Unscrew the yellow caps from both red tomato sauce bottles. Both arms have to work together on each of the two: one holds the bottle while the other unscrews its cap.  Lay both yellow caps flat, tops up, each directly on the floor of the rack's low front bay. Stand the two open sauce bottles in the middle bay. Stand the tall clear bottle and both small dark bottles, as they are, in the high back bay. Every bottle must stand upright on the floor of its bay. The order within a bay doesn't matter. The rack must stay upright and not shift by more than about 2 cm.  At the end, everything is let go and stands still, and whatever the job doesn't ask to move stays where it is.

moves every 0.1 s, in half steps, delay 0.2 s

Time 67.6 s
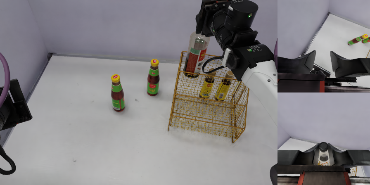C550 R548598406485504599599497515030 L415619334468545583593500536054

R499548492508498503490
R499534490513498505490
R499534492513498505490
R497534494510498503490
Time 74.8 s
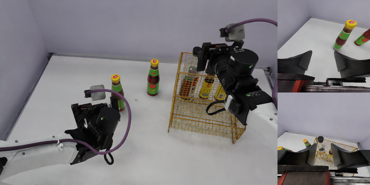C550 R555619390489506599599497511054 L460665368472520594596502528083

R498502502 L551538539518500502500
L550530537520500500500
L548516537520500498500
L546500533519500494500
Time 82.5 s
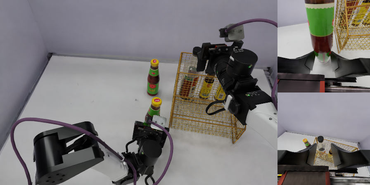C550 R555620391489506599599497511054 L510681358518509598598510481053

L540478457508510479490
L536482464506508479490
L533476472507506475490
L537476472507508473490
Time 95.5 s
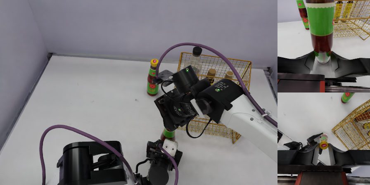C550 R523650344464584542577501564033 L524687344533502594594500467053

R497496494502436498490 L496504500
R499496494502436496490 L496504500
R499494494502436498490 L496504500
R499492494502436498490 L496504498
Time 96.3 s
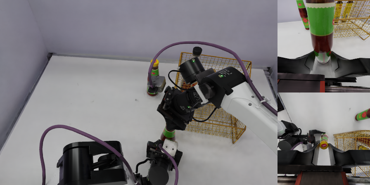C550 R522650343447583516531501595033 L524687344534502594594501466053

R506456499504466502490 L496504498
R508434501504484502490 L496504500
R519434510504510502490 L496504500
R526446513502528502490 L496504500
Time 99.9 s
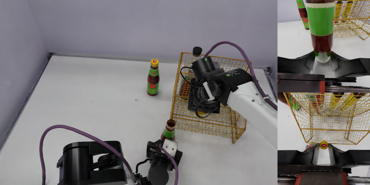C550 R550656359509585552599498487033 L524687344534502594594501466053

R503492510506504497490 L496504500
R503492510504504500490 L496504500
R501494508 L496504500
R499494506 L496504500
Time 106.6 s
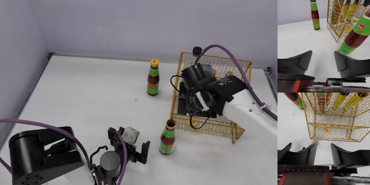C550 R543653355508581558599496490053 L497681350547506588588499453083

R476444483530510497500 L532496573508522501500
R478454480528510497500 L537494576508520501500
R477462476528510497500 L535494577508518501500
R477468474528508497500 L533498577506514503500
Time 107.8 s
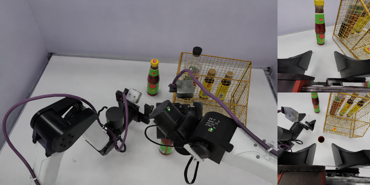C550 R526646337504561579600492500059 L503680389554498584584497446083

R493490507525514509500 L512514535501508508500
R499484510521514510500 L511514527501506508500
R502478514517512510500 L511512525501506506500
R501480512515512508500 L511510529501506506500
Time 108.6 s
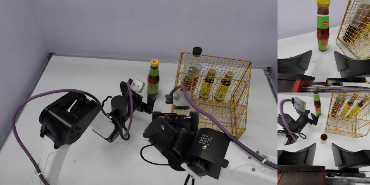C550 R523647335505553585600494498059 L506682400555498584584497445083

R502494504504504502500 L507510523503504506500
L504508518503504506500
L503506512501506506500
L503504508501506506500
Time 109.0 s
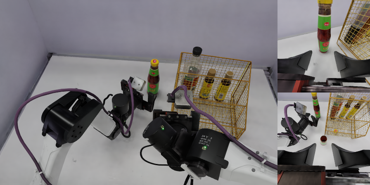C550 R523646336507549587600496494059 L506682403554498584584497446083

L503504508503504506500
L503500508503504506500
L503498508504504504500
L503500506502504504500
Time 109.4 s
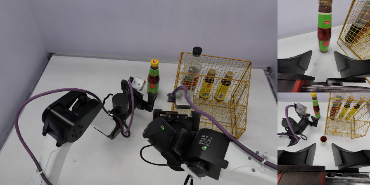C550 R524646336507549587600496494059 L506683403555499584584497445083

L500504504
L500506500
L500506500
hold
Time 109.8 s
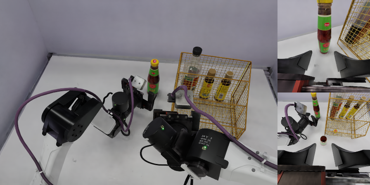C550 R524646336507549587600496494059 L507682404556499583583499444083

hold
hold
hold
hold
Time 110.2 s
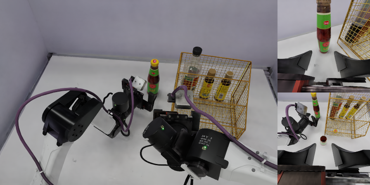C550 R524646336507549587600496494059 L507683404557500582582500443083

R497508508 L507498513
R498516516 L515500525
R497524525 L524504536
R495530531 L522512534
R497534530 L519516528
R497532528 L515516523
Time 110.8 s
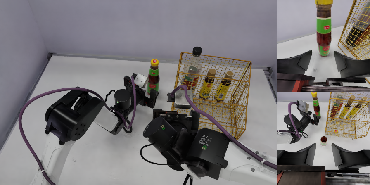C550 R523646337506549587600497495059 L509682408557498582582500443083

R495530525 L512514519
R496526523 L510510517
R496526523 L510510515
R498526520 L510510515
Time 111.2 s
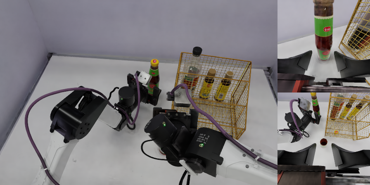C550 R523649340507549587600497494059 L512684412557498582582500443083

R498526520 L510508515
R498524518 L507510511
R498522514 L505508508
R499520512 L502506502
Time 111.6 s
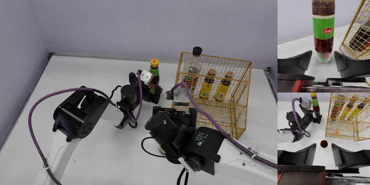C550 R523651342506549587600497495059 L514685414557499582582500443083

R499518508
R501518508
R501518508
R501518508
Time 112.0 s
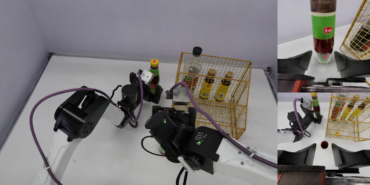C550 R523651343506548587600497495059 L514685415557499582582500443083

R501516506
R500510504
hold
hold
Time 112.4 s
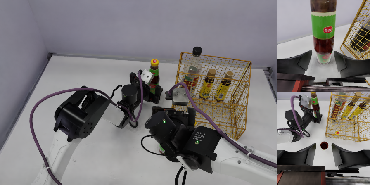C550 R523653344506549587600496495059 L514686415557499582582500443083

hold
hold
hold
R502500500500500500460 L500500500500500500460
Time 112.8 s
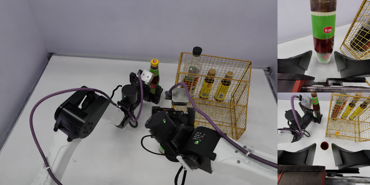C550 R523653344506549587600496495059 L514686415557499582582500443083

R502500500500500500460 L500500500500500500460
R500500500500500500460 L500500500500500500460
R500498498500500500470 L498500502500498500460
R500498498500500500470 L498500502500498500460
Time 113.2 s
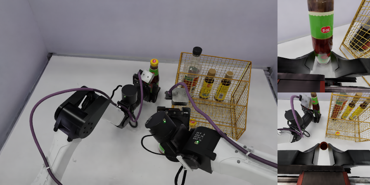C550 R523653344506549587600496495031 L515686415557500582582500443053

R500498498500500500470 L498500502500498500460
L498490502
L498480502
L498468500
L498456500
R500490498 L497446488
R500480498 L495436476
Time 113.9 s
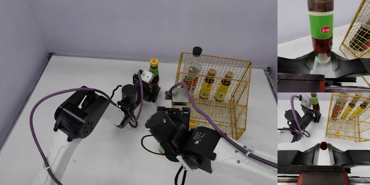C550 R523653344506549587600496495031 L515686415557500582582500443053

R500468500 L495428456
R502456500 L492420443508498495490
R502440502 L496416426511498493490
R500424504 L503410415513500491490
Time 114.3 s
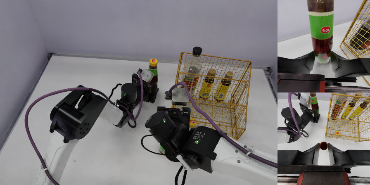C550 R524653344506550586600495496031 L512686412556506583583500444053

R501404510509502507490 L504406409517500488490
R502388516513502511490 L504402409519500486490
R508374519515502510490 L502400411520500484490
R518364520515502510490 L501396413522498481490
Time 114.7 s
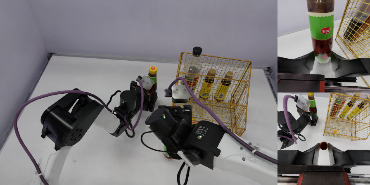C550 R525650342507555584600491498031 L511685399554512583584501445053

R526356519513502509490 L501396421524498481490
R530354519513500509490 L502394429526498479490
R528368515513500509490 L504394445526498477490
R530376519511498507490 L502392447527496475490
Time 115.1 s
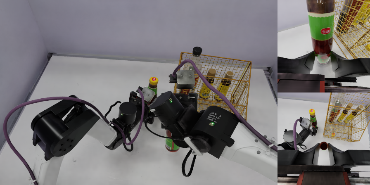C550 R526637344506555584600492498031 L510685385554515583583503445053

R535380522509498507490 L502392447527496473490
R533382527507498507490 L504392447527496473490
R535388540511498507490 L509392439525496473490
R534400551511496505490 L510392430525496471490
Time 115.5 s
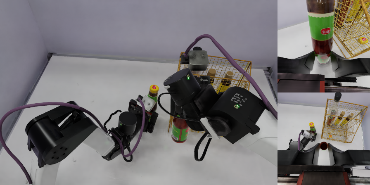C550 R531623346505555583600494498031 L509685376553516583584505445053

R535416565513496505490 L516392422525496471490
R536422574515496504490 L519392419525496469490
R533428581519496506490 L530392426525494467490
R529428585521494508490 L535392434522492465490
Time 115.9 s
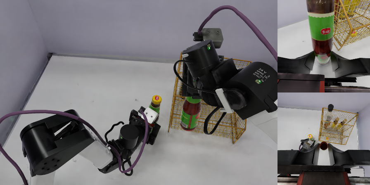C550 R538615352506557582600493497031 L510685363554516583583508445053

R513430565523492510490 L546396443522490463490
R497426547527492511490 L553400448520488464490
R485424530530492513490 L564404459518488464490
R483422524530494515490 L577408467516488462490
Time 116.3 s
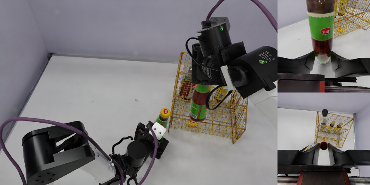C550 R545615361508560579599490497031 L516684350555514582582511444053

R485422524530496515490 L586422473514488464490
R486422522530498513490 L584436473511488469490
R488426521530500513490 L583446471509490471490
R492442519523500512490 L583448471507490473490
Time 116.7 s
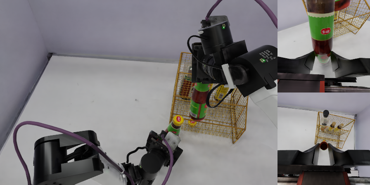C550 R545614362505559580600491500031 L527681343554508584583510446053

R494462515517502508490 L583454471507492473490
R497474508511502505490 L581460471505492475490
R500482504508502503490 L556458480505494475490
R502488500506502501490 L548462483504494477490
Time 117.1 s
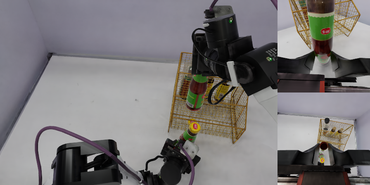C550 R543608365503553585600495500031 L540682339552505585585509448053

R502494500 L543462487504494477490
R504498498 L549462489503494475490
R504502498 L543460485503496475490
R502506498 L532468484502498480490
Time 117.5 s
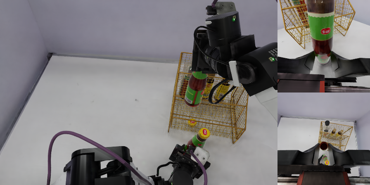C550 R543605365502550587600497499031 L547685336551504586586510449053

R502508498 L523476487502498482490
R500508498 L519482490502500482490
R500508498 L519488488502502484490
R500508500 L517492486500502486490
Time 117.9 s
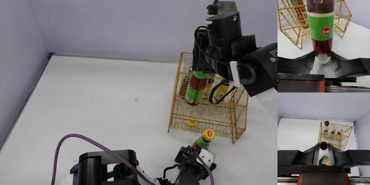C550 R543605365503549587600497499031 L551685336549502587587507451053

R500510500 L517498486501502490490
R500510500 L516504484501504492490
R500508500 L516506484499504494490
L512504485500506496490
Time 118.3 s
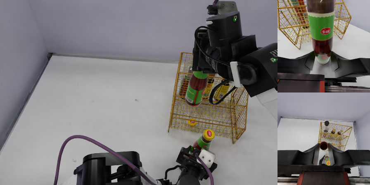C550 R543605365503549587600497499031 L552685336547499588588504453053

L510506485500506498490
L508506485500506498490
L508506485500506498490
L508506485500506500490
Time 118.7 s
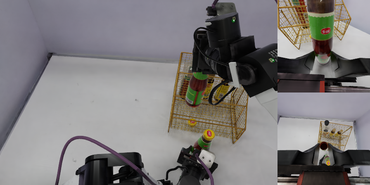C550 R543606365503550587600496499031 L552685336547498588588502453053

L508506485
L506506485
L507506487
L503506492
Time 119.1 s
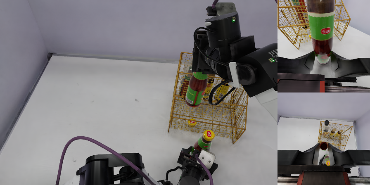C550 R543606365503550587600496499031 L553685335547498588588501453053

L502504498
L500506500
L500506500
R504500518 L500504500
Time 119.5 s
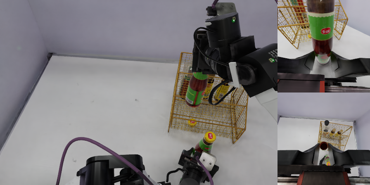C550 R543606365503550587600496499031 L553685334548497588588501452053

R508498533498498500490 L500504500
R510498557 L500504500
R510500577 L500504500
R510510587 L500506500
R506514588500492502490 L498504500
R501524580502492504490 L498504500
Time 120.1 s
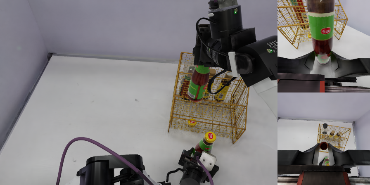C550 R546606372505550586600496497031 L553685334549497587587501451053

R498530575504492504490 L498504500
R492544553507492505490 L498504500
R488566538504492504490 L498504500
R488586521502492504490 L498504502
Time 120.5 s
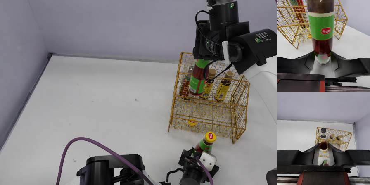C550 R548610382505551586600495497031 L554685334549497587587501451053

R491574509504494504490 L498504502
R495548507513494507490 L498504500
R495530507517496508490 L498504500
R493528509517496508490 L498504500
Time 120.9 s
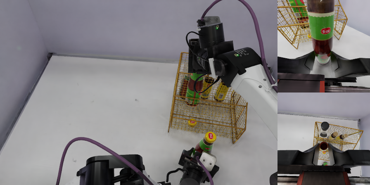C550 R548629384505557582600493499031 L554685334549497587587501451053

R493528511515496508490 L498504502
R493524513513496507490 L498504502
R493506511513496507490 L498504502
R493498509513496507490 L498504500
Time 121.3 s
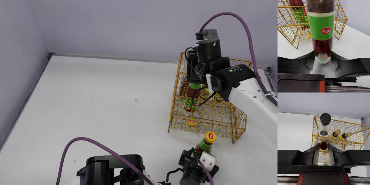C550 R548639384504555584600494499031 L554685334549497587587501451053

R495494509513496507490 L498504500
R495496507511496507490 L498504502
R494500505509496505490 L498504502
R496500504507496505490 L498504502
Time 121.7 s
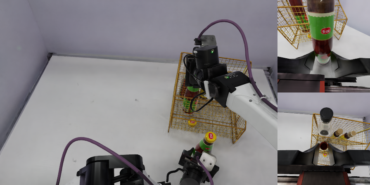C550 R548643384504553585600495499031 L554685334549497587587501451053

R496500502507496505490 L498504502
R496502502507496505490 L498504502
R496506500504496504490 L498504500
R496506500502496504490 L498504502
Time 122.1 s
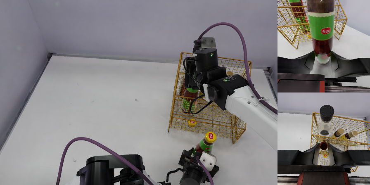C550 R547644385504552585600495499031 L554685334549497587587501451053

R496504500 L498504502
R498504498 L498504502
R498506498 L498504500
R498506498 L498504502
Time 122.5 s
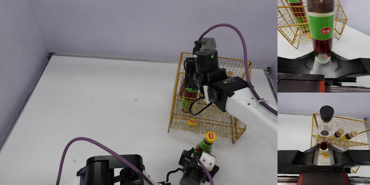C550 R547644385503550586600496499031 L554685334549497587587501451053

R498506498 L498504502
R498504498 L498504502
R498504498 L498504500
R498504498 L498504502
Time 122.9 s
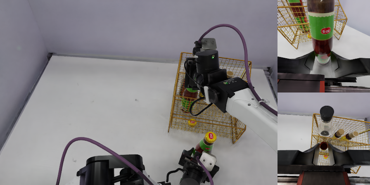C550 R547644385502550587600497499031 L554685334549497587587501451053

R498504496 L496504502
R500504498 L496504502
R500504498 L496504502
R500504498 L496504502
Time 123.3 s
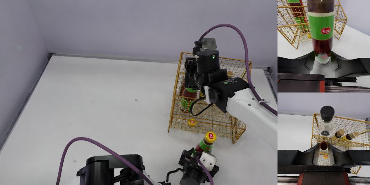C550 R547644385501550587600497500031 L554685334549497587587501451053

R500504498 L496504502
R500504498 L498504500
R500504498 L496504502
R500504498 L496504502
R500504498 L496504502
R500504498 L496504502
R500504498 L496504502
R500504498 L496504502
R500504498 L496504502
R500504498 L496504502
R500504498 L496504502
R502504498 L496504502
R502504498500500498520 L498504500
R502504498500500498520 L496504500
R502504498500500500519 L496504502
R502510498 L496504502
R502520498494500497500 L496504502
